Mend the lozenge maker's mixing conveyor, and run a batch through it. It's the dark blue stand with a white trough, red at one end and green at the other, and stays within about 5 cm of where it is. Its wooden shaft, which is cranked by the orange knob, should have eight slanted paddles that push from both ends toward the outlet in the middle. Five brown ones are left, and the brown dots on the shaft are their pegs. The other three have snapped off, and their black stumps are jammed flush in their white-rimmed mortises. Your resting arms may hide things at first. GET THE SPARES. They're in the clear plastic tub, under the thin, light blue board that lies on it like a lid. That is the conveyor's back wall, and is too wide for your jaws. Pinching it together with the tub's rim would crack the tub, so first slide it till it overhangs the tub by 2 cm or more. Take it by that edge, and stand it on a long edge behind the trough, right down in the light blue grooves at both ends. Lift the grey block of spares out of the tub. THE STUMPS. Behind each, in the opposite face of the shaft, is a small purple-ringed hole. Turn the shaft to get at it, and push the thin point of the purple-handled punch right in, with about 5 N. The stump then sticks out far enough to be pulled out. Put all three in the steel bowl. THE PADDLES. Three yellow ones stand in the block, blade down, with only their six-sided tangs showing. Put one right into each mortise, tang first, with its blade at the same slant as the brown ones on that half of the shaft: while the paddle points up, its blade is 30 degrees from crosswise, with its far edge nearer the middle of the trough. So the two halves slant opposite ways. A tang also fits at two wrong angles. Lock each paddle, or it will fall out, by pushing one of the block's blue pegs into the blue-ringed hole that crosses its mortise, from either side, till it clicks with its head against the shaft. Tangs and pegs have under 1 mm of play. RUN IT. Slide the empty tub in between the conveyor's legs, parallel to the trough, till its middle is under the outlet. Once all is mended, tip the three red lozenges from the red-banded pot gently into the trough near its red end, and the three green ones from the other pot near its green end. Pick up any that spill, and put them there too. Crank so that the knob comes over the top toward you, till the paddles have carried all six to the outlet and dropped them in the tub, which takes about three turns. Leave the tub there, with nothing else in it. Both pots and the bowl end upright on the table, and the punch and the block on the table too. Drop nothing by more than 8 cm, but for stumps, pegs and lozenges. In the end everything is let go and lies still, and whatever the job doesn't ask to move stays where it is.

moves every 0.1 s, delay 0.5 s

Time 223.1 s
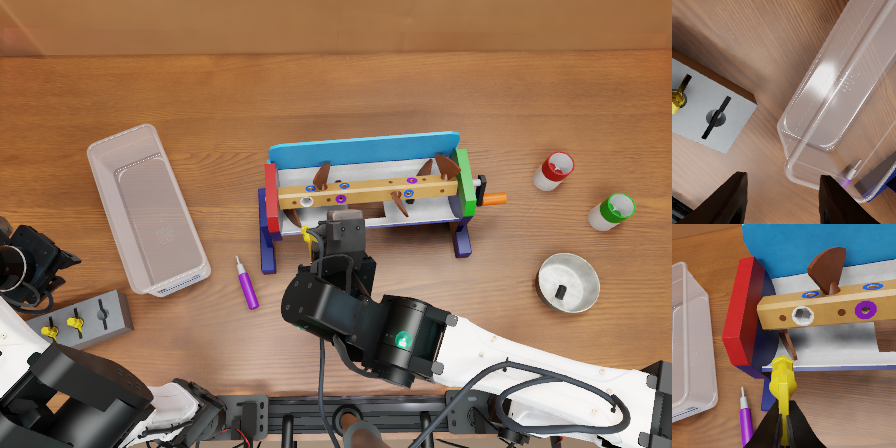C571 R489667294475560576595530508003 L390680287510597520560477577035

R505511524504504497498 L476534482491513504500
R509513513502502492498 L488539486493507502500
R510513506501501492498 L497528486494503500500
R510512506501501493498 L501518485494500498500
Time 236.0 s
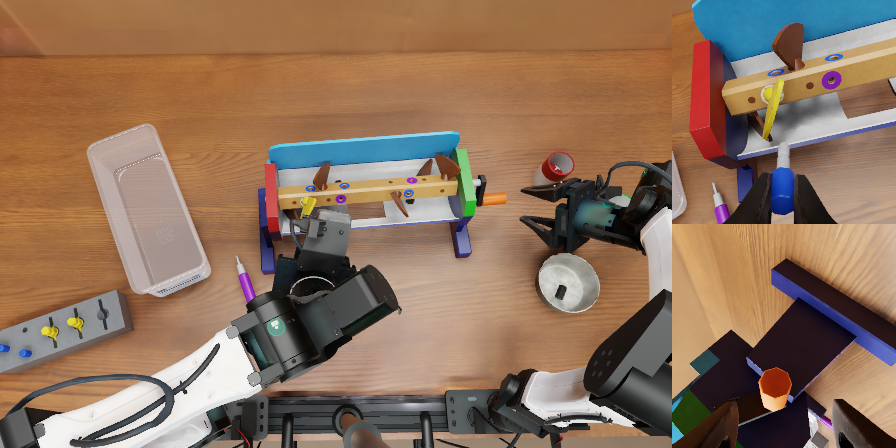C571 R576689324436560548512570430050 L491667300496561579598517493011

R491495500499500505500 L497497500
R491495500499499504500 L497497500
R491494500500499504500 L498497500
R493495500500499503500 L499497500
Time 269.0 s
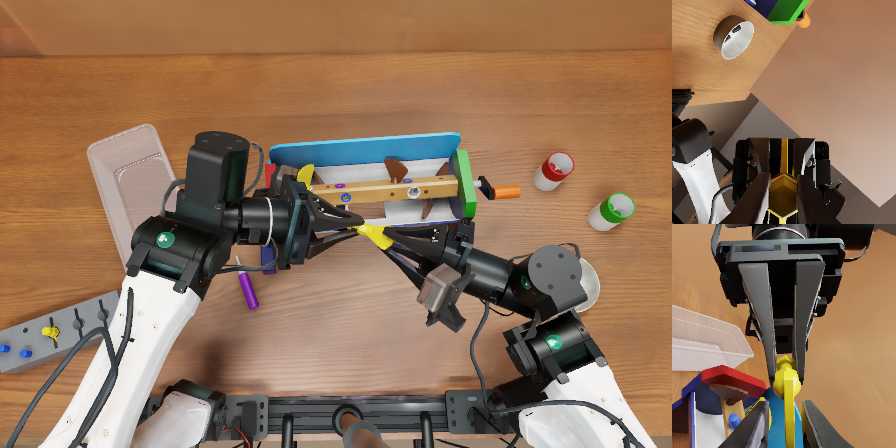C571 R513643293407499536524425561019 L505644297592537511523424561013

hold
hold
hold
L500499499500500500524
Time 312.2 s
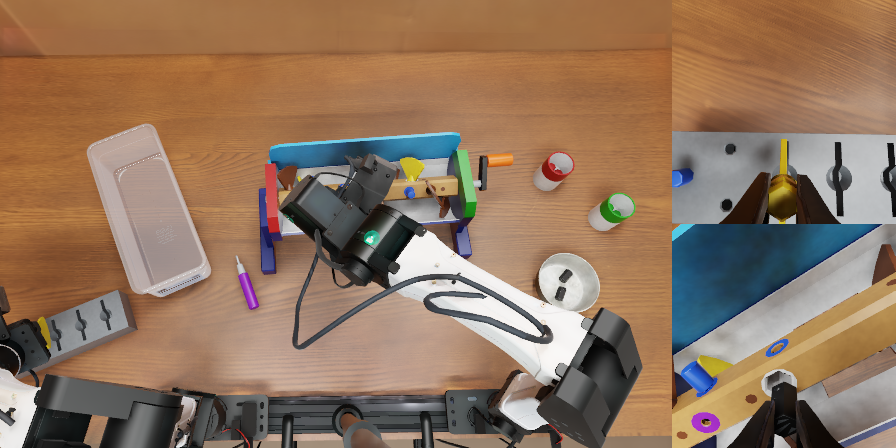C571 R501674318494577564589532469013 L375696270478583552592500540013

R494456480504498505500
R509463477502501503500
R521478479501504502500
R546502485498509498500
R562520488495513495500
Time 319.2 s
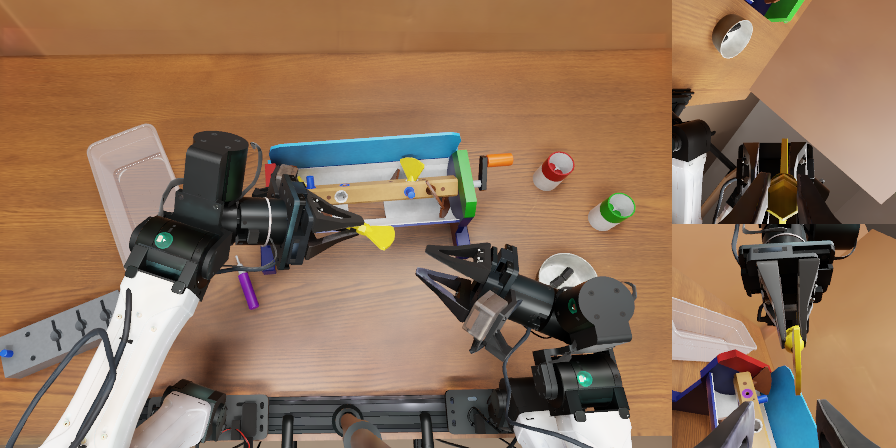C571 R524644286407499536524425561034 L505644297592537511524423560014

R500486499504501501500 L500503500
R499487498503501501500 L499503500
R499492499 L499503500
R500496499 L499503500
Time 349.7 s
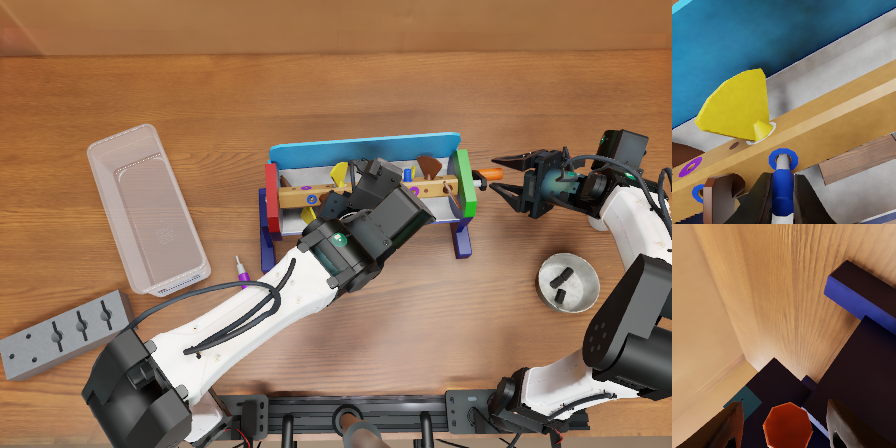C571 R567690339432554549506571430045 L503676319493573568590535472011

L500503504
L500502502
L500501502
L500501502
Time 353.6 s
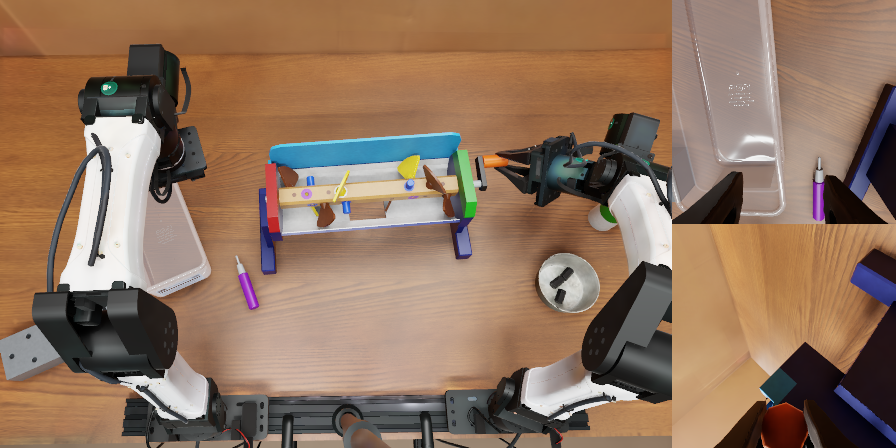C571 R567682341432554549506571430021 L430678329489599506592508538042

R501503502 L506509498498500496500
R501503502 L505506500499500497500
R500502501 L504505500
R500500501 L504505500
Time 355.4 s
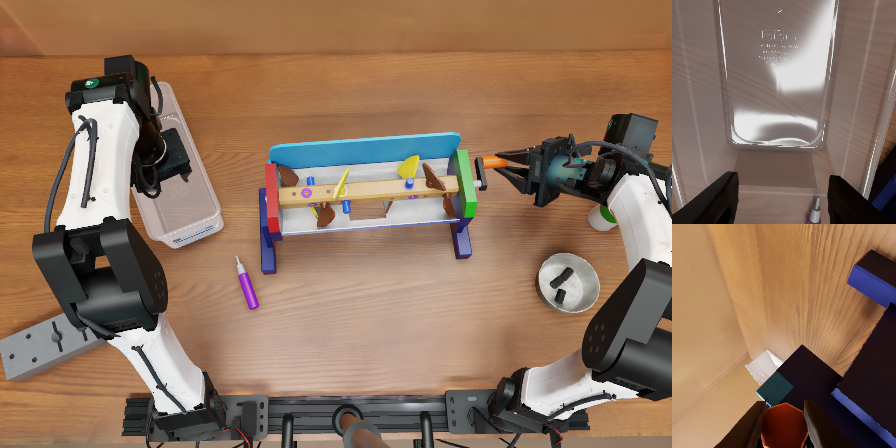C571 R567683342432555549506571430030 L425693334500600500590500544045

R542470476510501487500 L501501531506498505500
R539482473515498478500 L498509520500498502500
R532493475517496470500 L495515511497498500500
R530501477515496465500 L494517507495498499500
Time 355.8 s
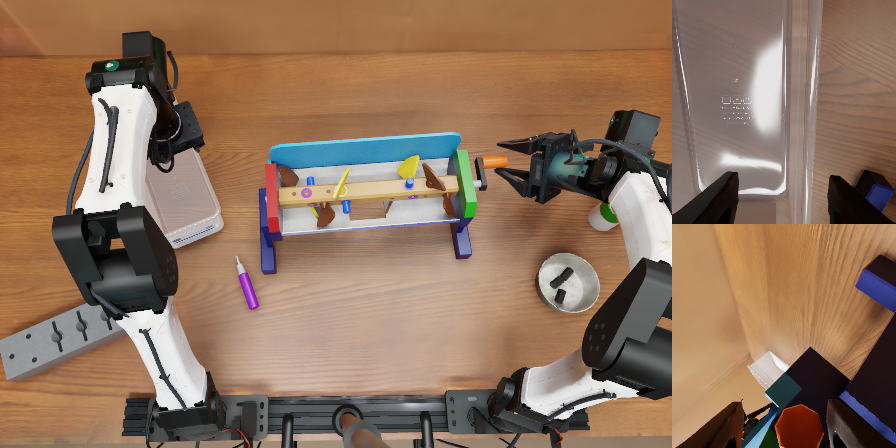C571 R568682342432555548506570429045 L430692352496599515591497541045

R537509477514499457500 L497521501493498498490
R544512475513501451500 L497525499492498497490
R553514470511504443500 L497515500496498498494
R559516467510506438500 L498502504
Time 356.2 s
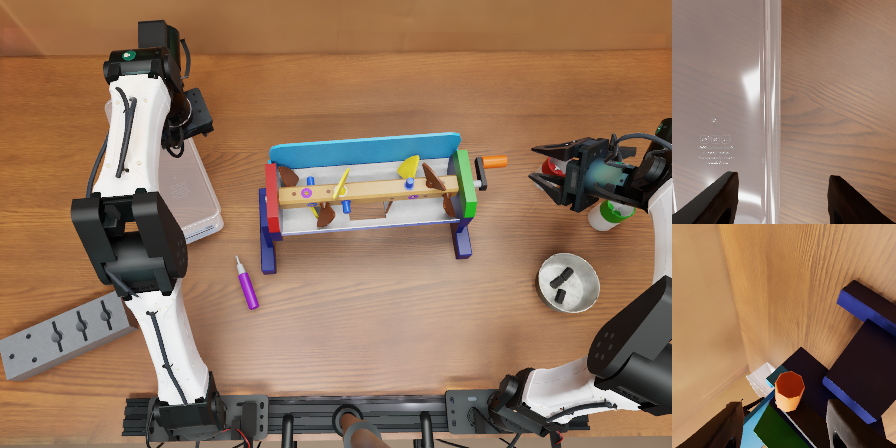C571 R582675336443560556515575436045 L431698359495599514591498542045

R558521466507508440500 L498490505
R555526466503510444500 L498488506503499500500
R546537469498509454512 L498488505503499500500
R539545471494509461512 L498488506503499501500
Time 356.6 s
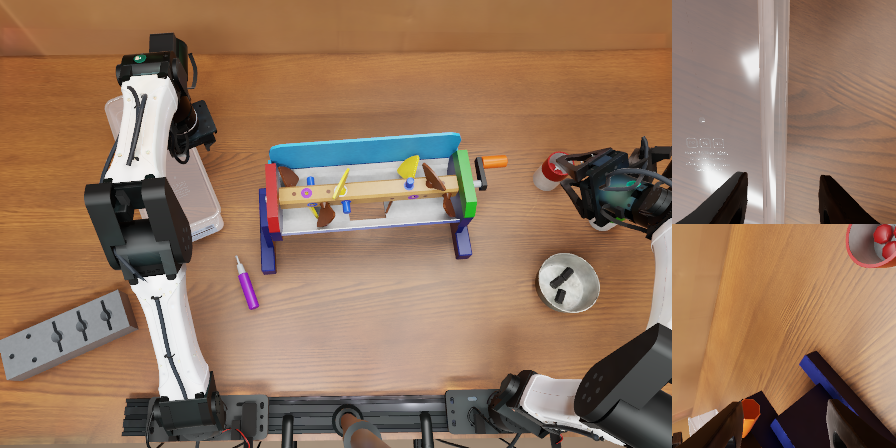C571 R595677333474566570551571451045 L430710356497600502590502543035

R533550473493510467526 L498490505503499501500
R529554475492511472520 L498492504
R523560476490510479518 L498495501
R518561479490509485510 L498496501
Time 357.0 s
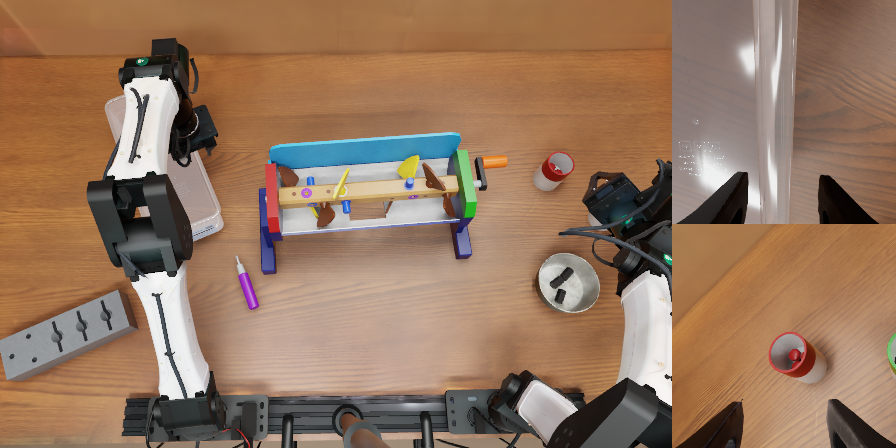C571 R612681328519555581581539455051 L430710357498600502590501543035

R511558484490506491505 L499497501
R506557488491504497500 L500497501
R502540488492503500500 L500497500
R499524488493502501500 L500498500
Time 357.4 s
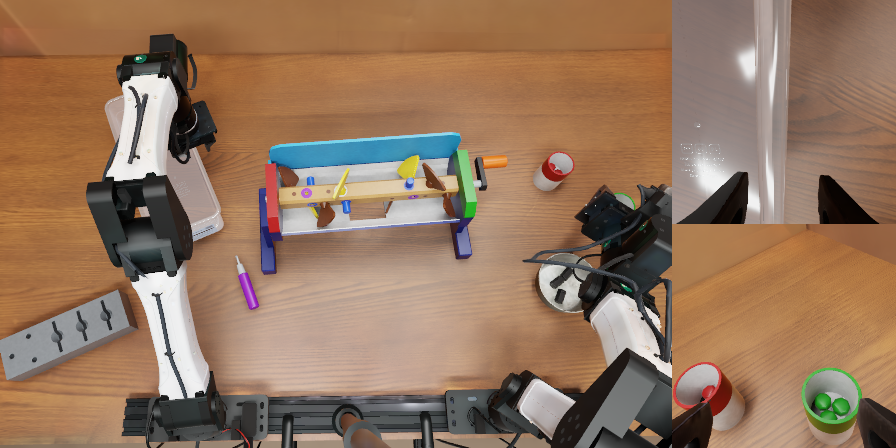C571 R622692325543541580585512449080 L430708358498600504590500543035

R498509489496502500500 L500498500
R498507490497501499500 L500498499
R498507489497501500500
R498509489496501500500
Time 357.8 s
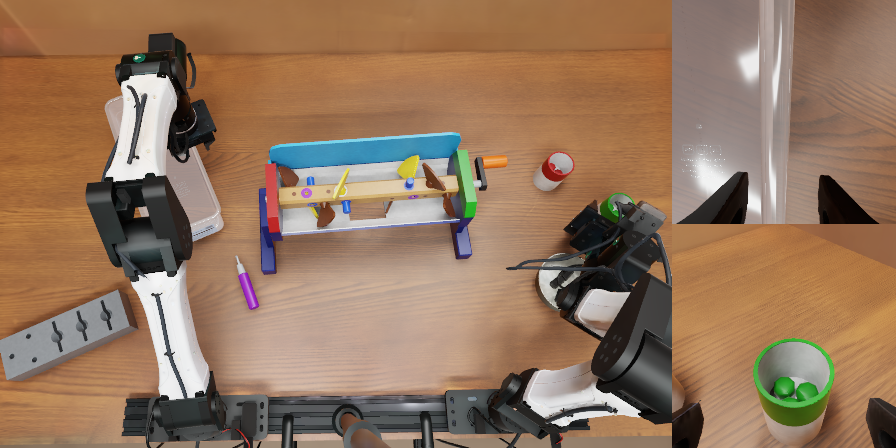C571 R626708324549542577583503445085 L430708358498600504590500544035

R498507491496501500500
R500504494
R500501496
R501498498
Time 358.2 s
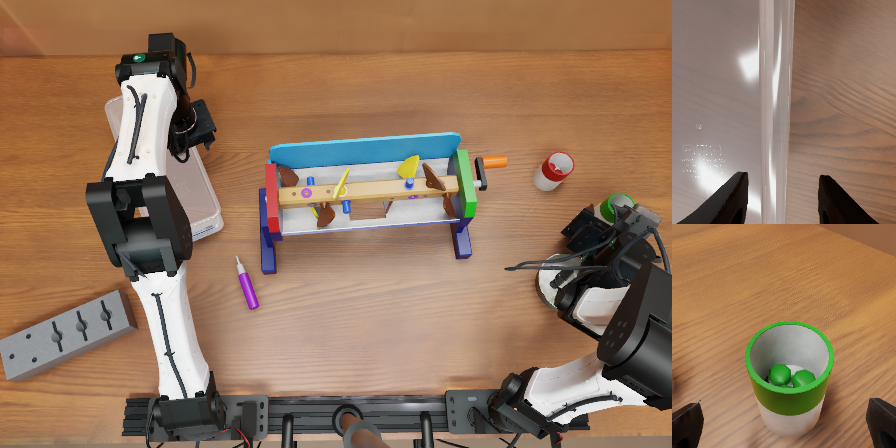C571 R626708324550542576583502445085 L430708358498600504590500544035

R501497500
R501497500
R501496501
R500496501
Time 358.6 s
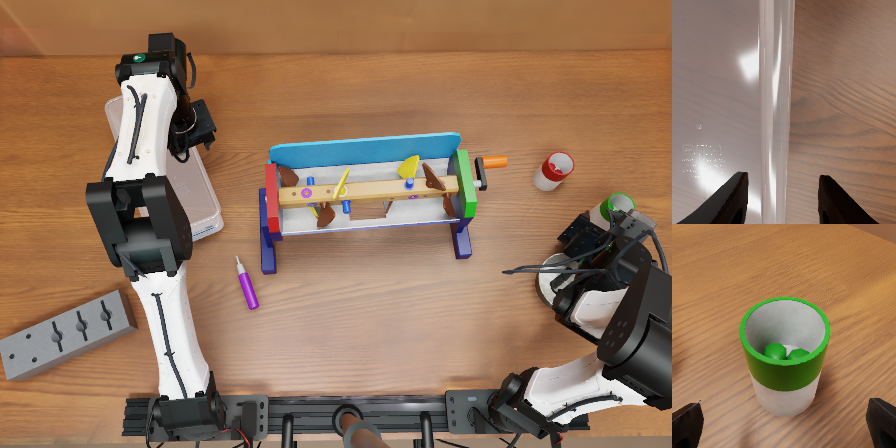C571 R625710322550545574583500444085 L430708358498600504590500544035

R500497501
hold
hold
hold
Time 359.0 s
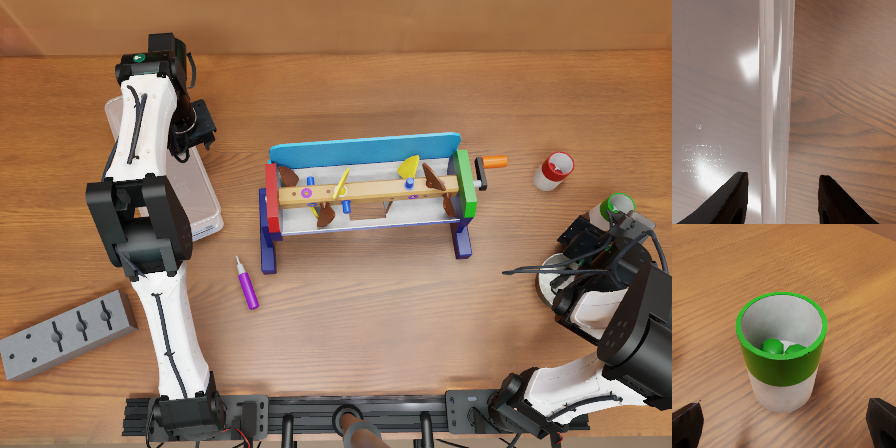C571 R625711321550545574583500444085 L430708358498600504590500544035

hold
hold
hold
R508495512502500499500 L500501499499500500466
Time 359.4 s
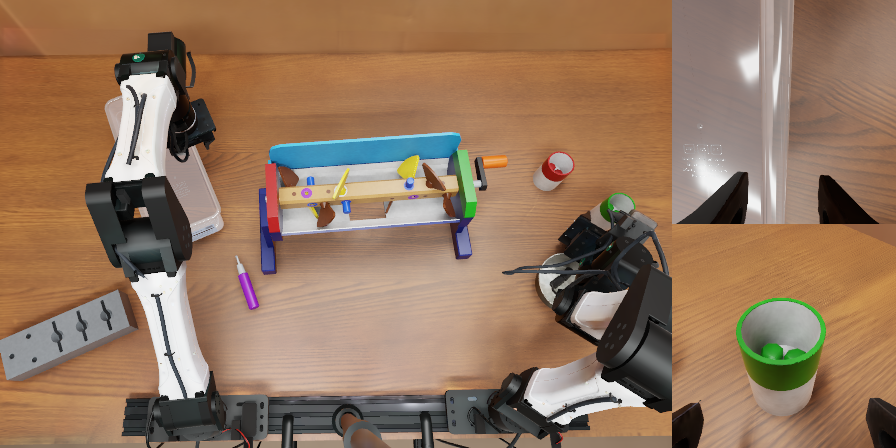C571 R625710321550544574583500444085 L430707358497600505590500544035

R514491522504500498500 L500501499499500500466
R517489527505500498500 L500501501500500500489
R516498525503500499494 L501503502500500499494
R513505521501500500494 L501503501500500499494
R511508518 L501503501500500499494
R508510513500500501492 L501503501
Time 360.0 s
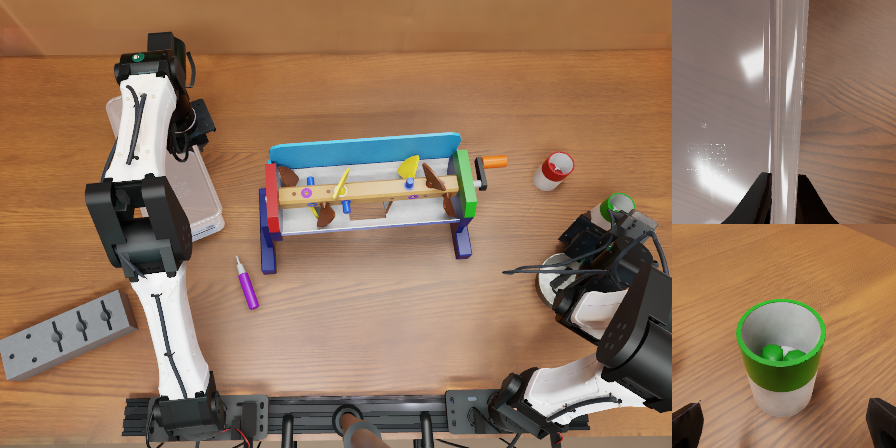C571 R626709322551543575583500444085 L430707358497600505590501543010

R505511509499500501492 L501503501
R504512507 L501503501
R504511506499500501500 L501503501
R503511507 L501502500
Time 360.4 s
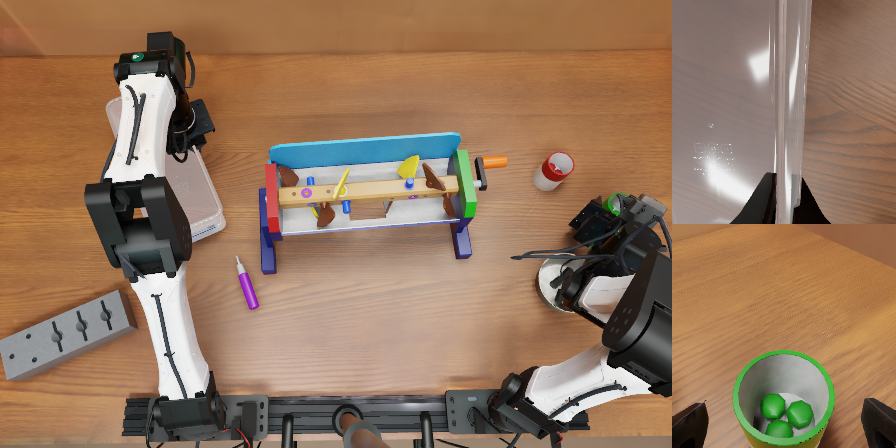C571 R631708330551541576583500444080 L429707357496600504590501543008

R503511507499500501500 L501502500
R503510506 L501502500
R503507506 L502502500
R503505506 L501502500
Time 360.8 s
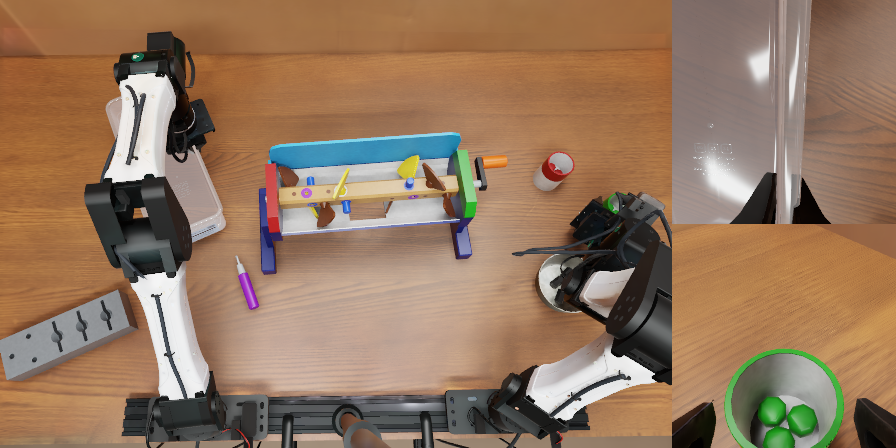C571 R631711330551542575583500444073 L429707357496600504590501543008

R503503506 L501502500
R503502506 L501502500
R503502506 L501502500
R502502504 L501502500
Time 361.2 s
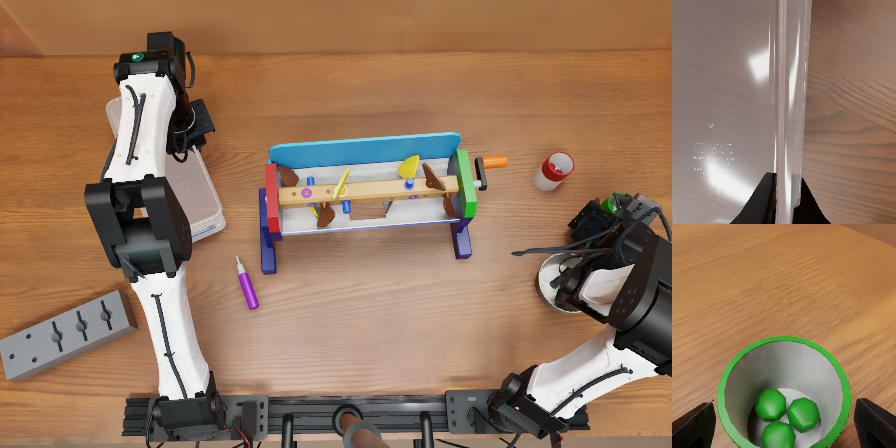C571 R631714330550544574583500444073 L429707357496600504590501543008

R501502502 L501502500
L501502500
L501502500
L501502500
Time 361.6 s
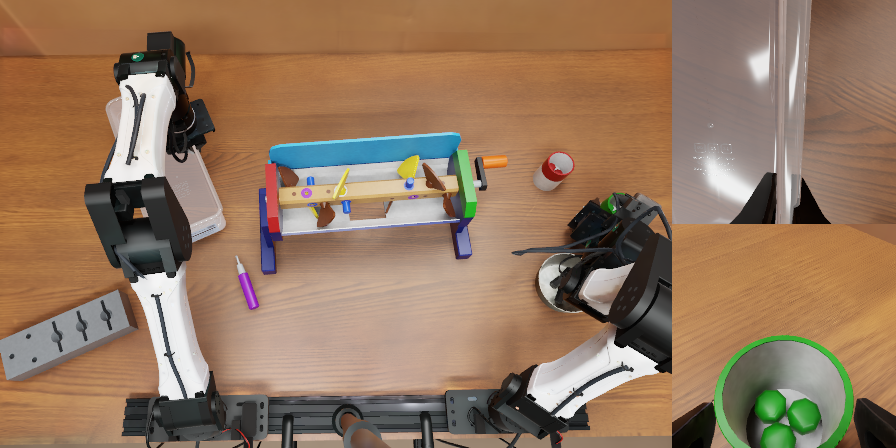C571 R632714331550544574583500444073 L429707357496600504590501543008

L501502500
L502489487499500499494
L503476474497500499494
L503462464497500500494
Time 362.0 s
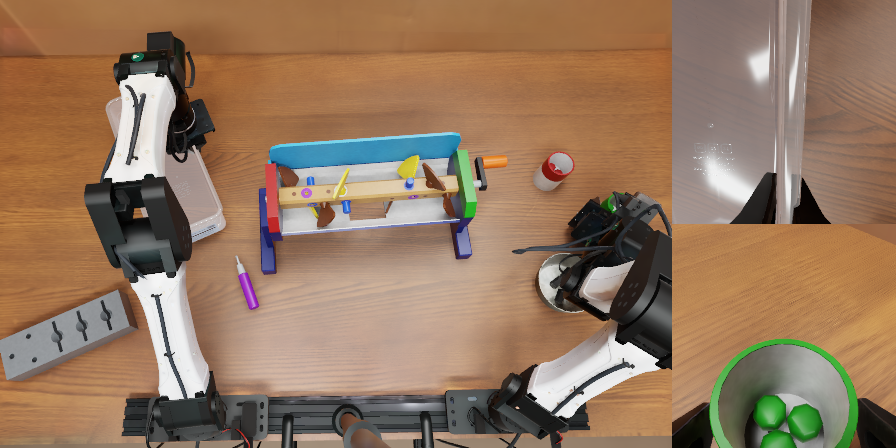C571 R632714332550544574583500444073 L429707357496600504590501543008

L502451462499501503494
L499444462503504510494
L496441463505507517494
L489440455506510526494
L484442449505513533494
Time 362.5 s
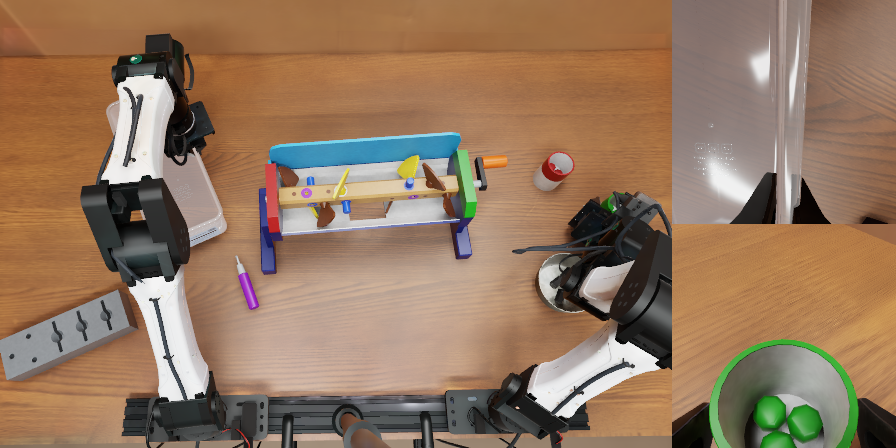C571 R632714332550544574583500444073 L431705352500600502590500543008

L481450453505514533494
L479456462506514531494
L481463466506515529494
L485466465505517527494
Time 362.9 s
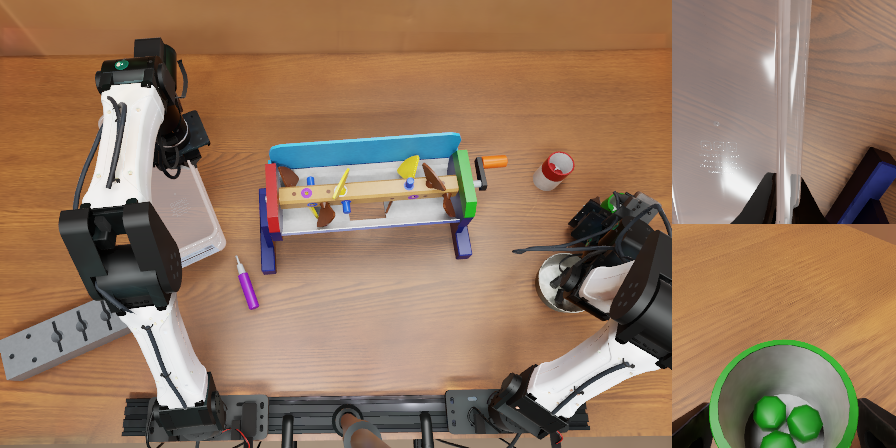C571 R632714332550544574583500444073 L433691340496600503591503541007

L491465463506521526494
L494464463508524525494
L498465461509528524494
L500466460509530523494
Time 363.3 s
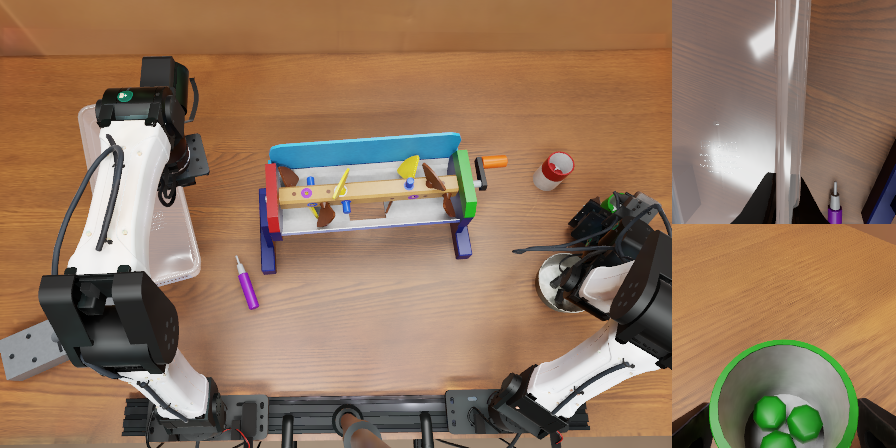C571 R632714332550544574583500444073 L432681328478597510593518531007

L504469459510534522494
L508471460510537521494
L513473458510541520494
L518475458510544519494
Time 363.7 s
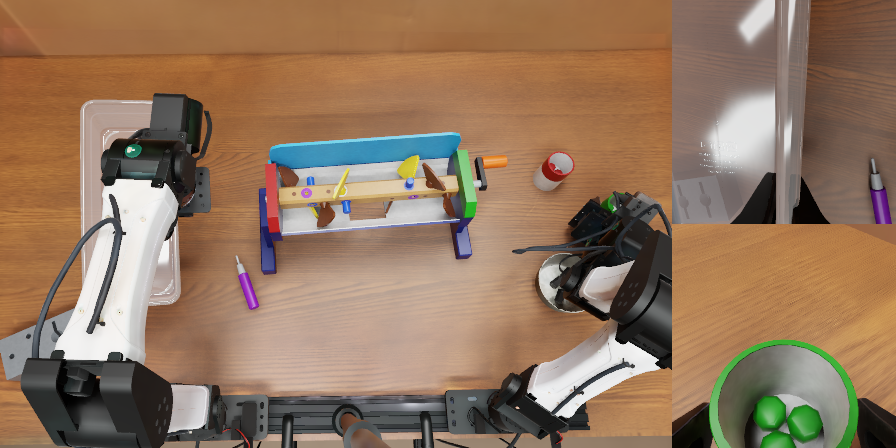C571 R632714332550544574583500444073 L434674315467591527594532510007

L522479459509545516494
L525483460508544514494
L527481463508541513494
L529476466509539510494
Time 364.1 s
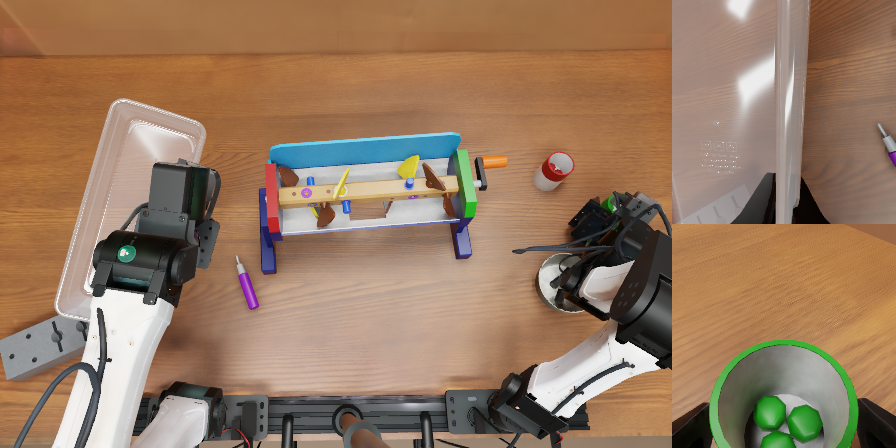C571 R632714332550544574583500444073 L440667301472582551588543480007

L528479470507534508494
L528483471504530507494
L529485476502525505494
L527485481501519503494
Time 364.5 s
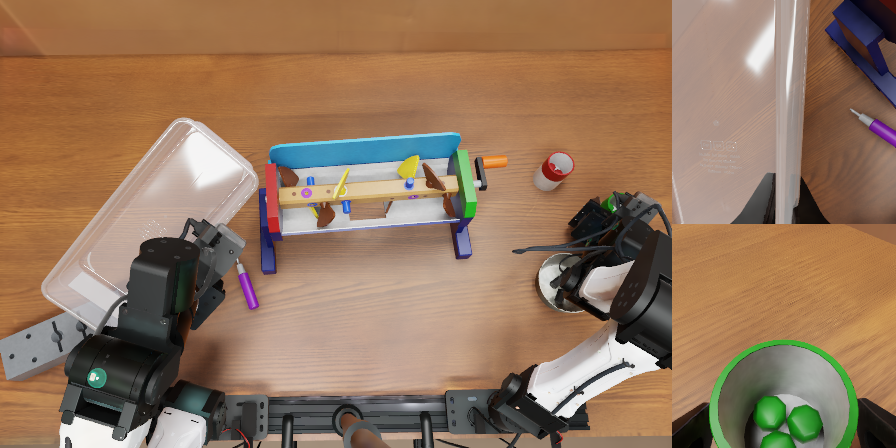C571 R632714332550544574583500444073 L450660288495573568567553448007

L523487487499511502494
L522490491498505501494
L523492495496501500494
L524492497495498499494
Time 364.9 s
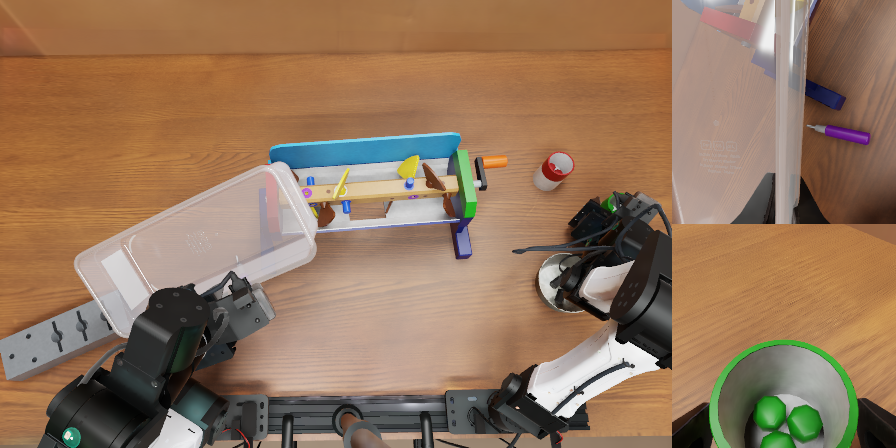C571 R632714332550544574583500444073 L461660278517574565541554427007

L530497499490494499494
L538502499485493498494
L549511499479492499494
L558516498475492499494
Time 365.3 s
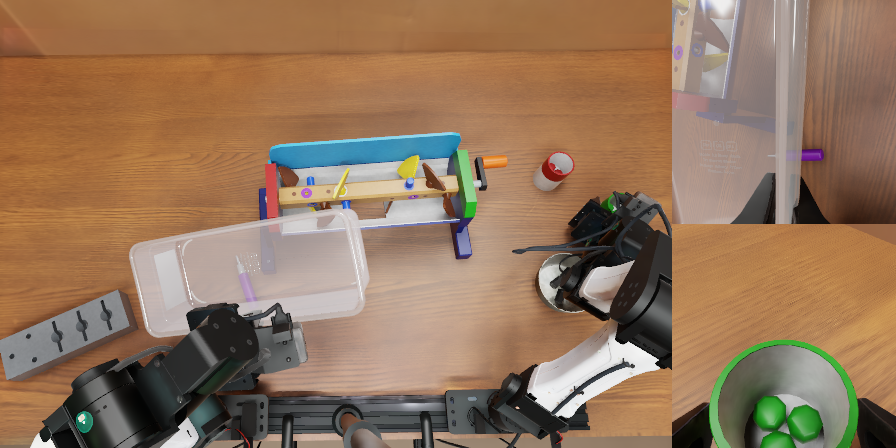C571 R632714332550544574583500444073 L475663269530582549520545413007

L558519496478495501494
L554520496481498502494
L547518498489503503494
L543520502495507506494
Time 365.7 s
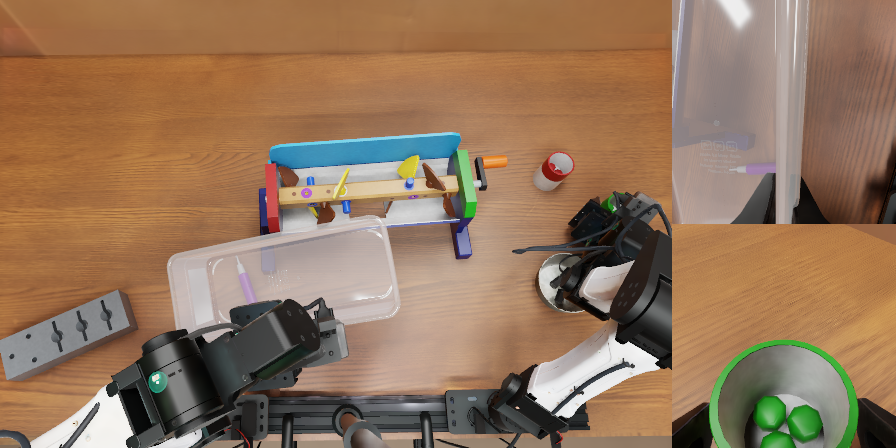C571 R632714332550544574583500444073 L487669268525591532522526406007

L538526506501511509494
L536532511504513511494
L523532511506511508494
L512530511508508505494
